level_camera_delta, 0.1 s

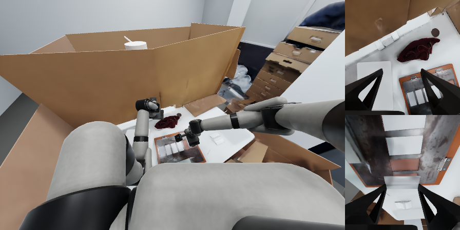R 128 624 338, 10 99 2, -23 0 97, 73. L -131 514 474, -1 87 48, 100 1 0, 89. Base. Camera 693, -1 72 69, 100 1 0

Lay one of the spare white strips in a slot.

R498504509502498499496 L500500500500500500500 B500500500
